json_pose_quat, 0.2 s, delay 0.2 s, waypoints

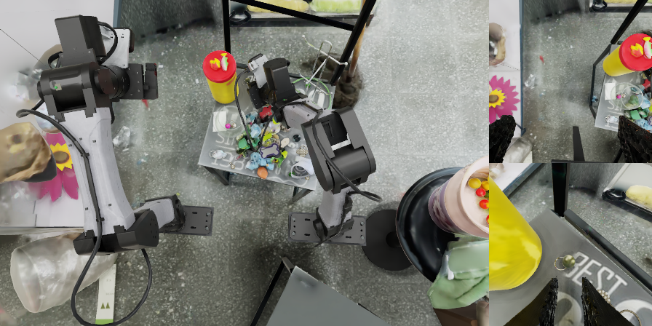R 407 13 34, 54 47 -70, 60 -80 -7, 24. L 273 261 318, 46 2 -89, 3 -100 -1, 94. Camera -30 -17 982, 20 4 -98, 6 -100 -3
{"right": {"position": [0.407, 0.013, 0.034], "rotation": [0.153, -0.879, -0.276, -0.358], "gripper": 0.024}, "left": {"position": [0.273, 0.261, 0.318], "rotation": [0.007, -0.971, -0.015, -0.239], "gripper": 0.094}}

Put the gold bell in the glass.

{"right": {"position": [0.409, 0.015, 0.036], "rotation": [0.165, -0.870, -0.276, -0.373], "gripper": 0.023}}
